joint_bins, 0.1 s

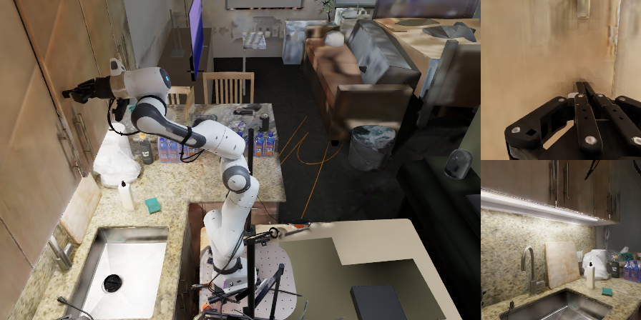R joints 22 -27 -23 -81 -11 138 -1, 496 -121 1073, 98 -8 -16, 8 100 -1, 1. Camera 17 964 1626, -7 -77 -63, -100 10 0

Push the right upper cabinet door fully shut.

129 130 127 130 129 128 128 0
